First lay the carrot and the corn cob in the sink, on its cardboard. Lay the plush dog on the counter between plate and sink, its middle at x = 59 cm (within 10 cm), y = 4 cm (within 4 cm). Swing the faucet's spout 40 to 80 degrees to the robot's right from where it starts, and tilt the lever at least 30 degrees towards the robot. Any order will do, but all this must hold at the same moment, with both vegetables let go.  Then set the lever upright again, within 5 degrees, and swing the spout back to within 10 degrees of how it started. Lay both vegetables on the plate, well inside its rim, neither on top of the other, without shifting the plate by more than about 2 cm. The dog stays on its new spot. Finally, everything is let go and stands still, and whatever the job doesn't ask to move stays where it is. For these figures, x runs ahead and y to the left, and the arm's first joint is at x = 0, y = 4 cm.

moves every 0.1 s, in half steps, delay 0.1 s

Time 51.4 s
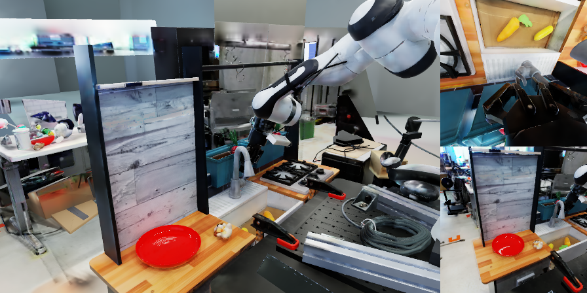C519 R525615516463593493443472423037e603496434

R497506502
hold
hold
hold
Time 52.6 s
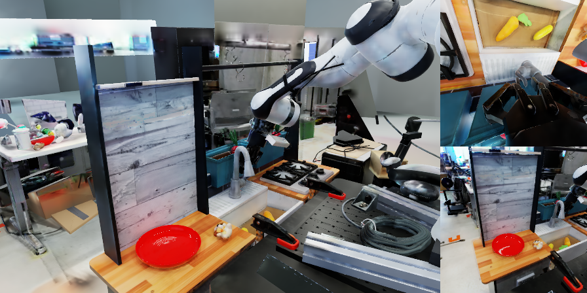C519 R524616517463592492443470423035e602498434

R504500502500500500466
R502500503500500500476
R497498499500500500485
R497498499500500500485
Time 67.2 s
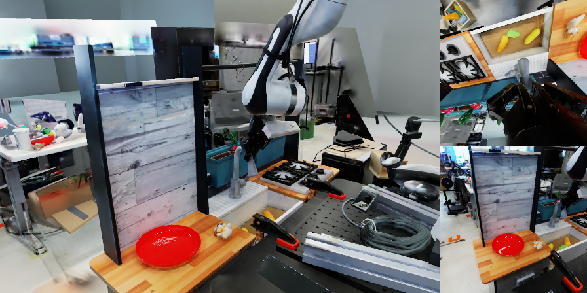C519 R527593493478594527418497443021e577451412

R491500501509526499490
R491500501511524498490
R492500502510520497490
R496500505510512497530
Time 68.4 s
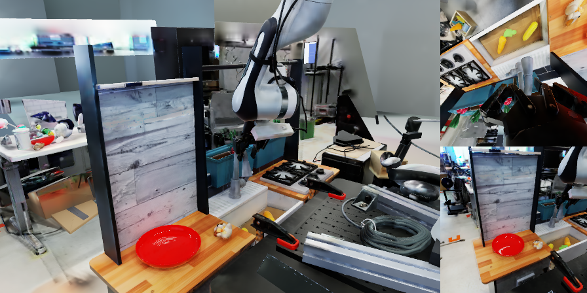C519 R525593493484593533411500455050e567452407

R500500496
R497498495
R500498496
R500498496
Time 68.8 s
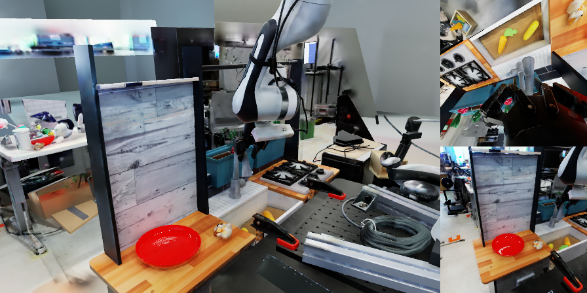C519 R525593493483593534411500455050e567452407

R502498496
R502498496
hold
hold
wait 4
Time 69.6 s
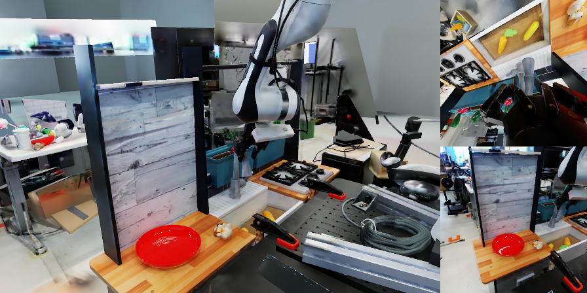C519 R525594493484593534411501455050e567452407

hold
hold
hold
hold
hold
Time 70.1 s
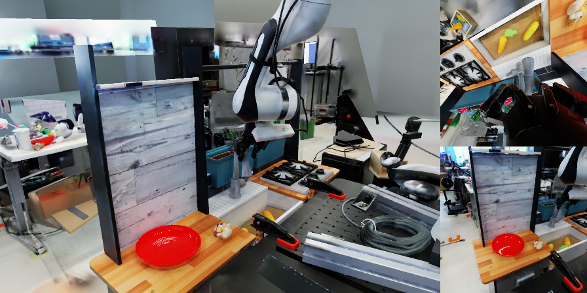C519 R525593492483593534411501455050e568451406

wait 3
R510474494499498503500
R521448485499494505500
R538452486501488513500
R540460492502486515500
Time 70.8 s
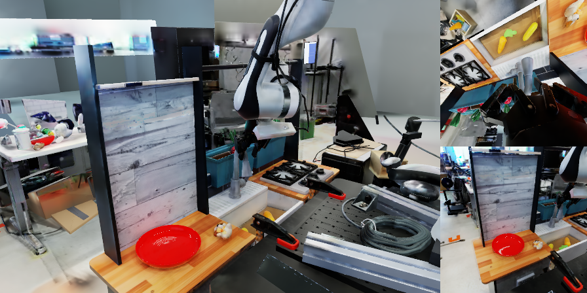C519 R526589491480592533412498453050e573449408

R553478498503482520500
R544490503504484514500
R543508513505478520500
R541520522508472525500
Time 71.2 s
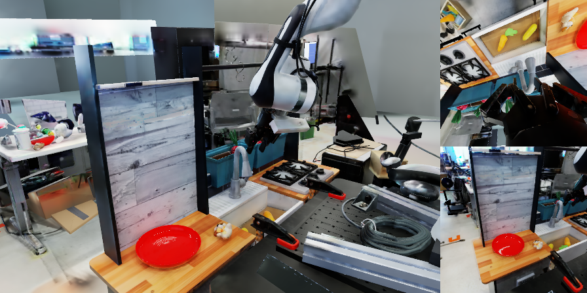C519 R534585492469590532417491446050e593447414

R532542534510466531500
R531562551513466537500
R519580566517468539500
R501592574518470541500
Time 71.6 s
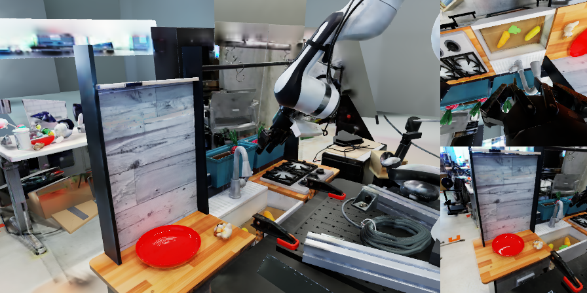C519 R541589494453583528430484430050e618458422

R485602579519470542500
R478608579518468541500
R469612575516472537500
R466610570514478531500
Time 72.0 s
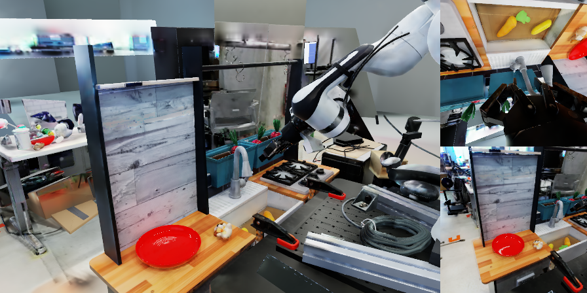C519 R541599503434571525447481417050e639483426

R463602558510486524500
R455592541505492516500
R453582526500496507500
R454572514
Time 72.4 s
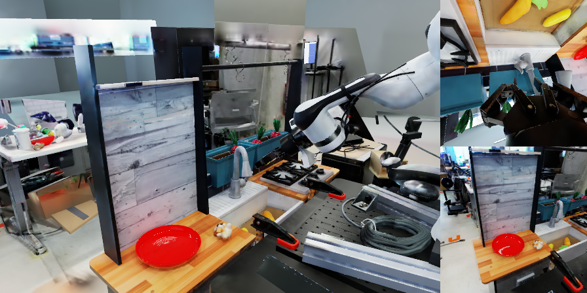C519 R537607511426562526454481413050e644504426

R459566506
R468560501496496498500
R476560498495496496500
R481560495493496497500e463530508
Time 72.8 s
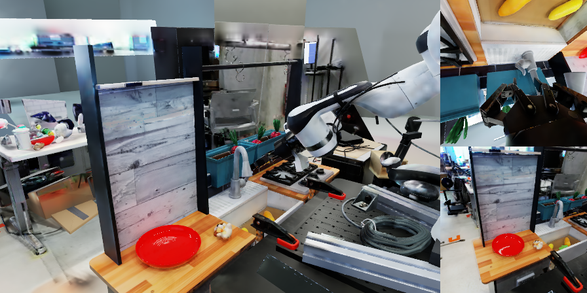C519 R532609513425561526454481413050e641509427

R482562494493496497500
R479560492493498497500
R479558492493498497500
R482554490493498497500
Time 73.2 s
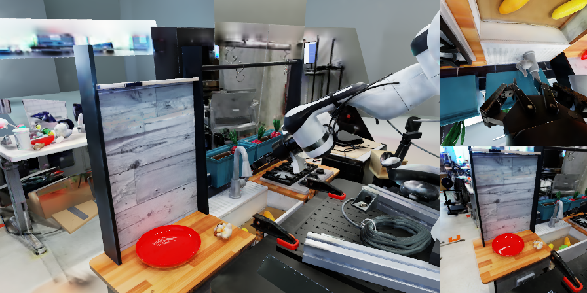C519 R530611514425561526455482413050e638511427

R488552488493498497500
R493550488492500498500
R494548487492500498500
R494546487492500498500
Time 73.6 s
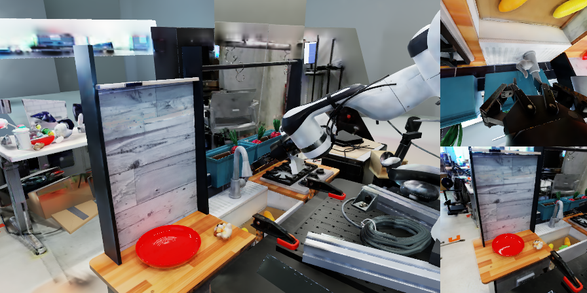C519 R530612515425561526455482413050e637512427

R493546485492498498500
R494542487493498497500
R497534490495500496500
R500520496
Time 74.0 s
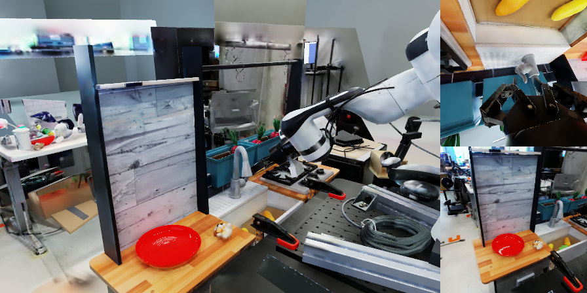C519 R528617513425562524455480413050e636514428

R502506499
R504498502
R505494501
R504494500
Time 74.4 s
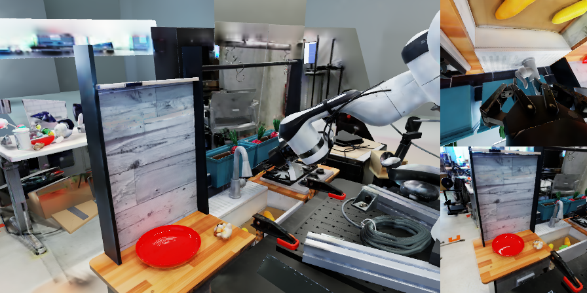C519 R528618513426562524455480413050e635515428

R502494496
R502494496
R502494496
R502494496
R501496495
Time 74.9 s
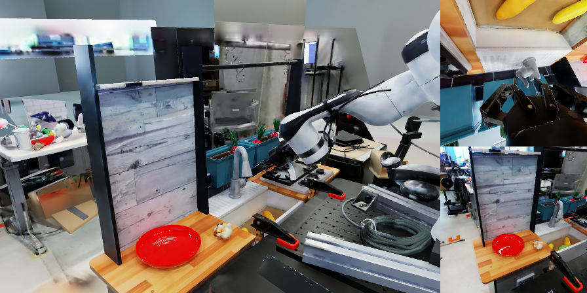C519 R529618513426562524455480413050e635514428

R501498495
R501500495
hold
hold
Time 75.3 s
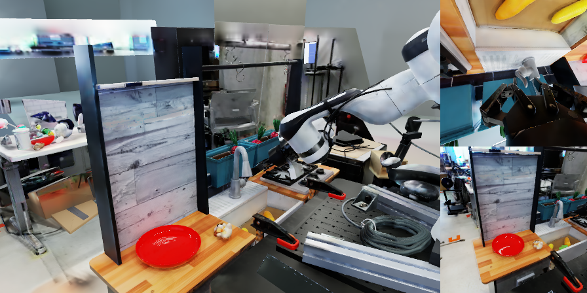C519 R529618513426563524455480413050e635514428

hold
hold
hold
R501500502501500502460
R502500503501500502460
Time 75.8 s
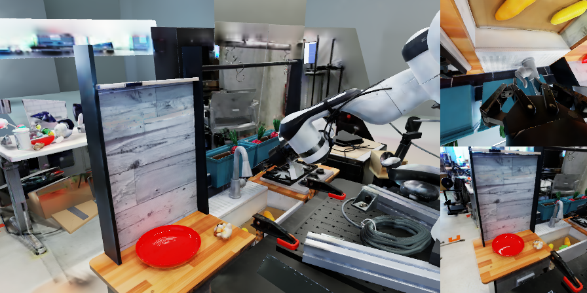C519 R529618513426563524455480413048e635514428

R500500504501500502460
R499500503501500502463
R499500503501500502472
R497500502501500502482
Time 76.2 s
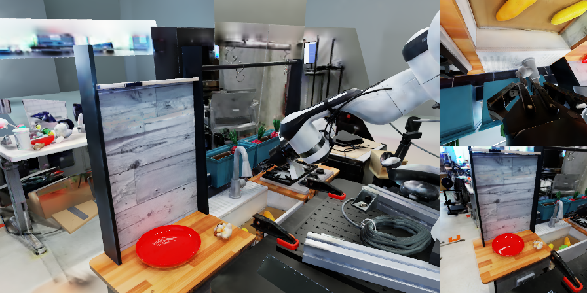C519 R529618513426563524454480413014e635513428

R495502499500498500486
R495500499500498500486
R492498502489498490486
R489496505480498479490
R485494509470498467490
R481494511463498459490e371380539
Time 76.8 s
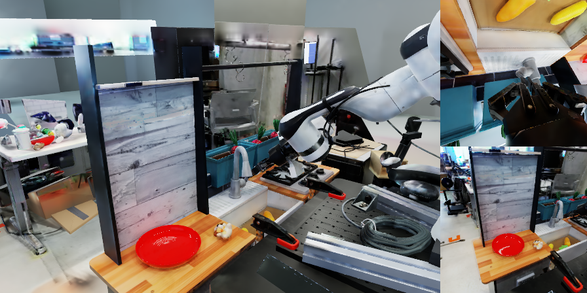C519 R529617513429567521453477415014e630508430

R480494512461498456490
R480496512463498455490
R485498509473498467490
R485500509474498469490
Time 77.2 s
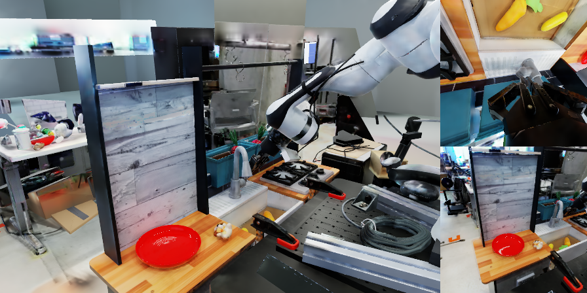C519 R527616515445583507448473419014e614495434

R485502509474498469490
R486502508477500474490
R486502508478500476490
R488504507480500479490
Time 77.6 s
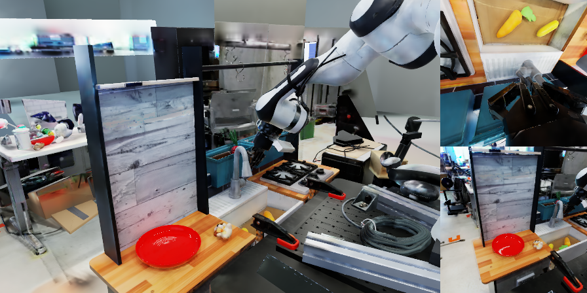C519 R526616516456590498445472422014e603492434

R488504507482500483490
R490504506484500486490
R490504503489500493490
R492504502492500498490
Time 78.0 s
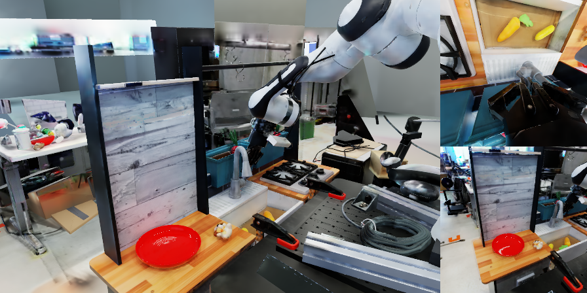C519 R525616517464593493443472423014e597493433

R494504501495500499524
R494504501496500500524
R494504501496500500524
R493508500496500500514
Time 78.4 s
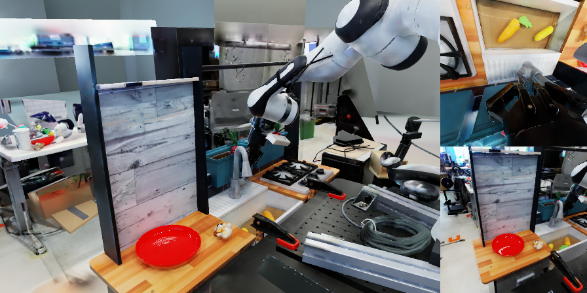C519 R525615518465593491442471424032e596494433

R491514496498500501505
R491516496
R492514495
R497506499
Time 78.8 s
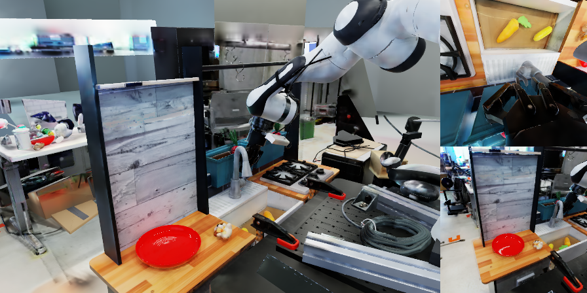C519 R524617517465593490442470424037e595495433

hold
R500496504
R500496504
hold
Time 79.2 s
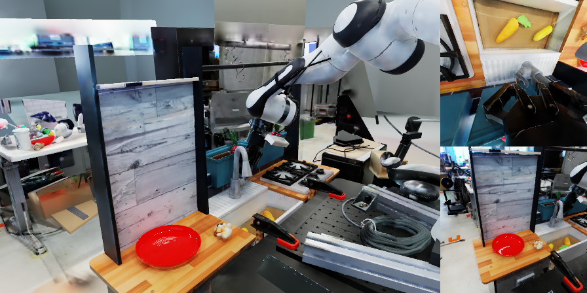C519 R524617517464593490442470424037e595496433

hold
hold
hold
hold
hold
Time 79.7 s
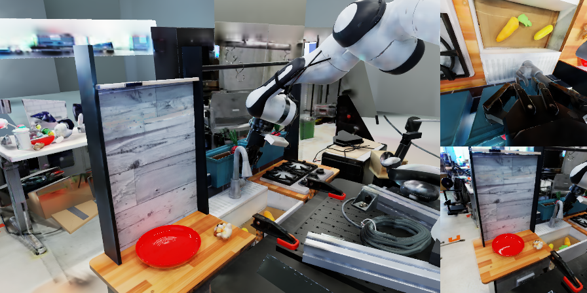C519 R524617517464593491442470424037e595496433

R502500496
R502500496
R502500496
R502500496
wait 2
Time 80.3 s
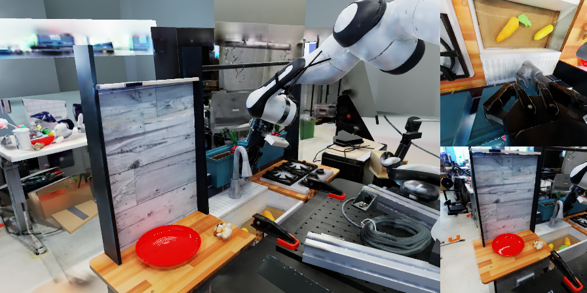C519 R524617517464593491442470424037e595496433

hold
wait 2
R515464502
R529430506
R551444488498512492500
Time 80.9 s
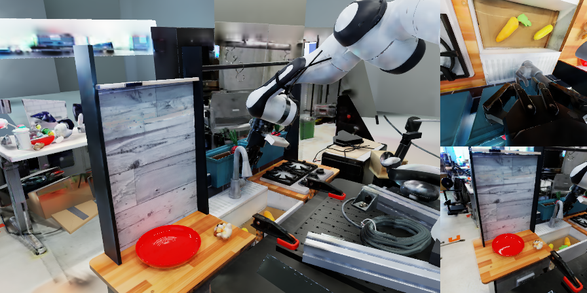C519 R525615518463593491442470424037e597493433

R571470466493524485500
R562496455492526484500
R559530447493532481500
R554550446494538478500
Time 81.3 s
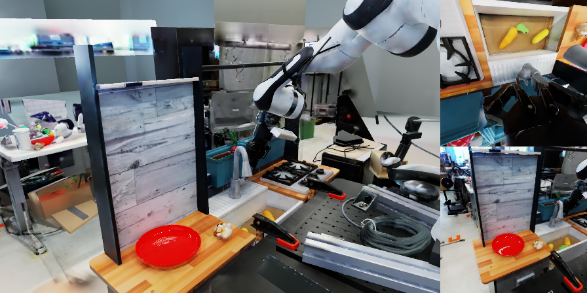C519 R533611515467594493433471432037e600485433

R542544458495532480500
R540552462496534479526
R539556467498538478526
R532544476499532479523
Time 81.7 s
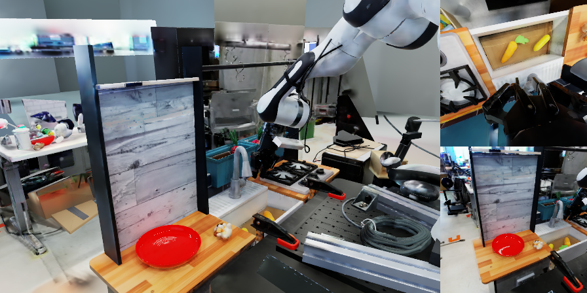C519 R539620508474596495420475445049e599483432

R531552474499536479513
R531556474501538478500
R527548479500534481500
R524554474502536480500
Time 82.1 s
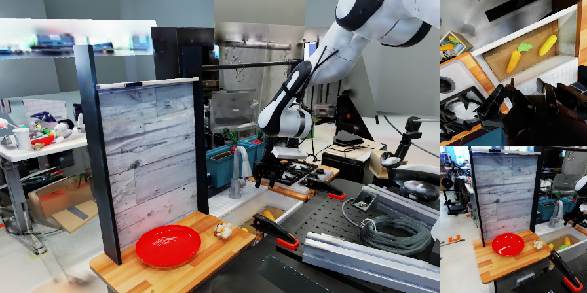C519 R545629503482598497410483459062e594484432

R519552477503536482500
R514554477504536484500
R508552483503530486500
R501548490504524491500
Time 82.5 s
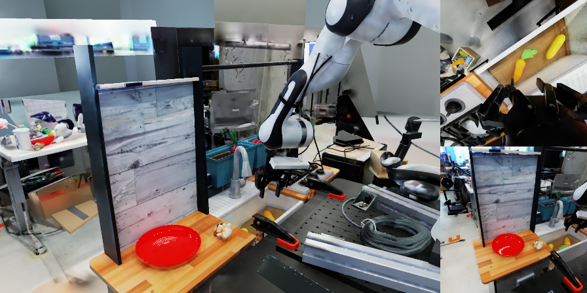C519 R549636497490600500404491473062e588485431

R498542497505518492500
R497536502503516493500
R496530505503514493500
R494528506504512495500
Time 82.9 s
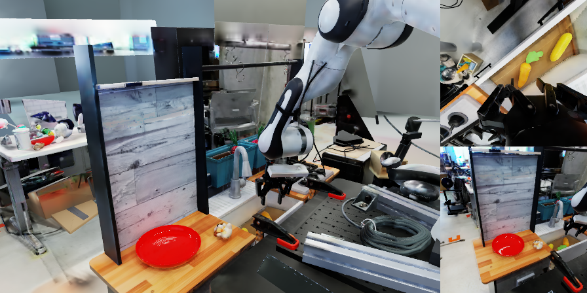C519 R550641495494600501402494480062e585487430

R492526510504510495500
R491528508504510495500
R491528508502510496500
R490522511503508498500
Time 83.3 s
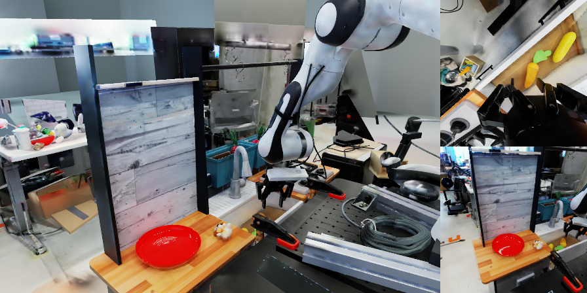C519 R550643494495600501402496483062e583488430

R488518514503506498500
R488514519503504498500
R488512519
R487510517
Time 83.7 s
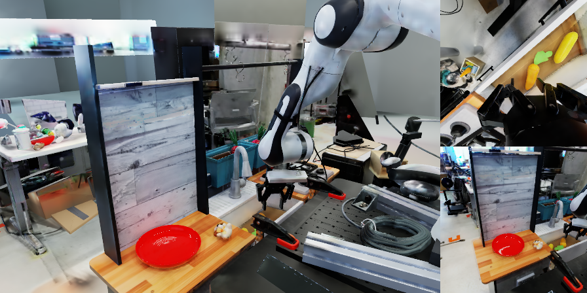C519 R551644493496600502401496484062e582489429

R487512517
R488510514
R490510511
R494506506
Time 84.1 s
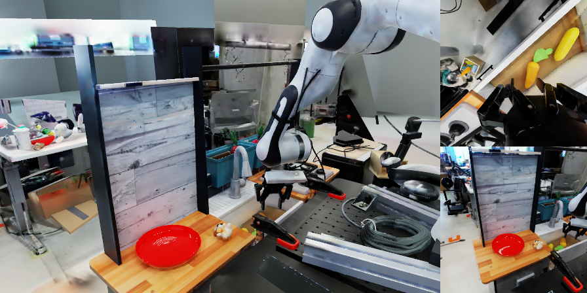C519 R549645495496600503401497485062e581491429

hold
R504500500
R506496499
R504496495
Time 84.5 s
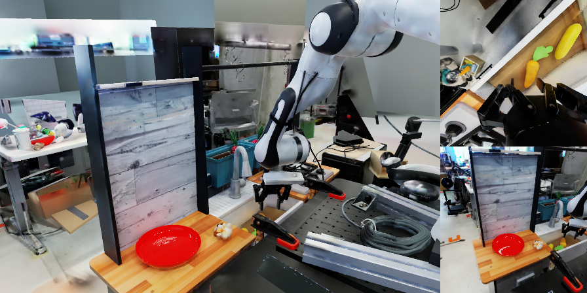C519 R549646496496600504401497485062e580492429

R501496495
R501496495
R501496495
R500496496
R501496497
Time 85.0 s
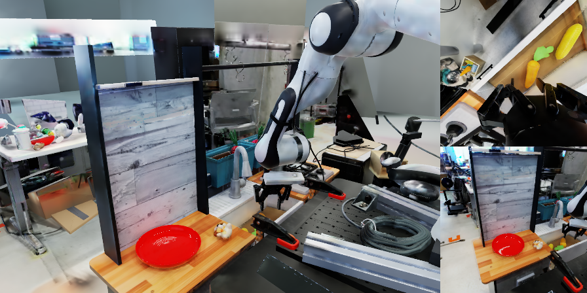C519 R549646496497600504401497485062e580492429

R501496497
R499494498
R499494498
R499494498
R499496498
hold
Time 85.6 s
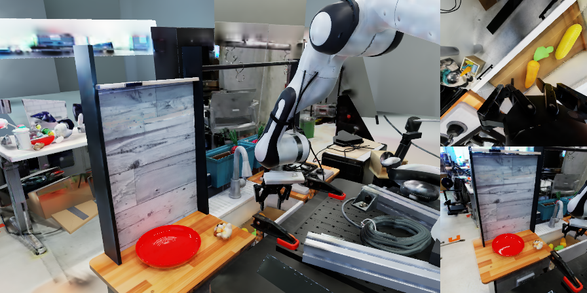C519 R549646496497600503401497486062e580492429

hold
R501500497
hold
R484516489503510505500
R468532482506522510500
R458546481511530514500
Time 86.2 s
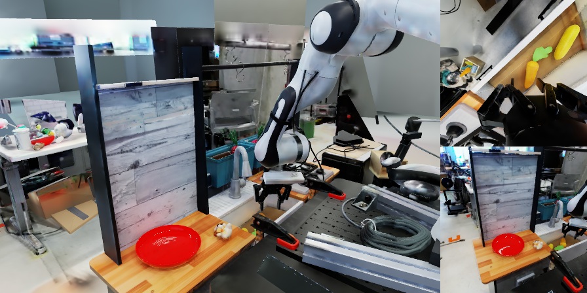C519 R548646494495600502401495489062e580493429

R455556483514532515500
R466562490512524512500
R476560498511518507500
R485552509510512505500
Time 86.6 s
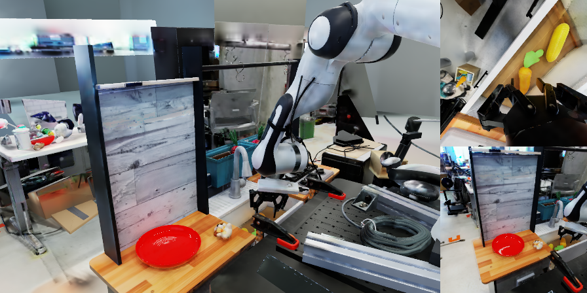C519 R543652490490599505401490501062e579496428

R488544519511508503500
R489536521511506503460
R490532522508504502460
R489526521508504502460
